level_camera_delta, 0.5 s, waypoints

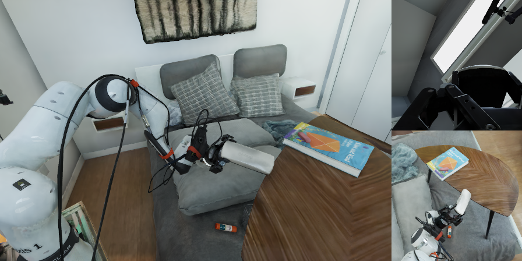R 81 359 467, 25 -67 -69, -42 57 -71, 61. Camera 404, -3 51 86, 100 6 0

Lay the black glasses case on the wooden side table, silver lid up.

R567506480446514514459
